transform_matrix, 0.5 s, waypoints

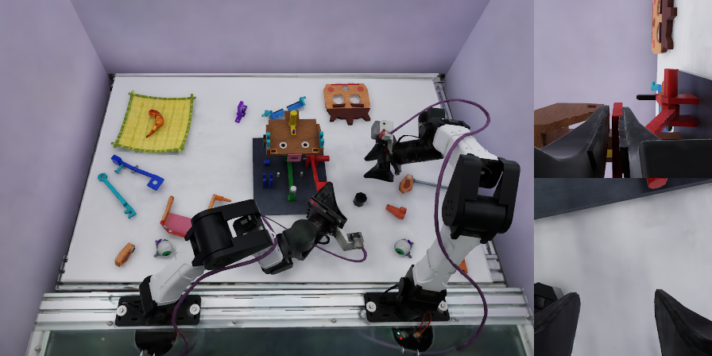R 354 -241 88, 17 82 -54, 98 -19 1, 50. L 277 -127 102, 75 -66 0, -1 -2 -100, 9. Camera -164 54 954, 49 -2 -87, -2 -100 1
right matrix: 0.093 0.982 0.167 0.354 0.532 -0.190 0.825 -0.241 0.841 0.012 -0.540 0.088; gripper: 0.050
left matrix: -0.661 -0.014 0.750 0.277 -0.750 -0.022 -0.661 -0.127 0.026 -1.000 0.003 0.102; gripper: 0.009

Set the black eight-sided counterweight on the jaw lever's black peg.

right matrix: 0.222 0.885 0.410 0.279 0.450 -0.466 0.762 -0.262 0.865 0.015 -0.502 0.067; gripper: 0.051
left matrix: -0.661 -0.014 0.750 0.277 -0.750 -0.021 -0.661 -0.127 0.026 -1.000 0.003 0.102
